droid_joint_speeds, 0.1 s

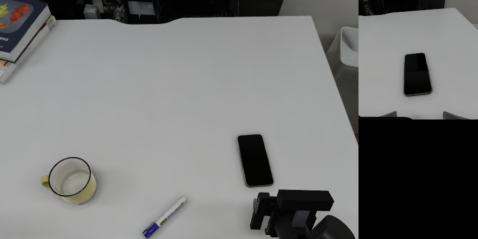R joints -48 104 46 21 -42 -24, 348 -236 61, 89 2 -45, -1 -100 -5, 74. Camera 147 -19 771, 52 -1 -86, 0 -100 1

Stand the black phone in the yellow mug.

[0.12, 0.23, 0.07, 0.26, 0.07, 0.12, 0.01]
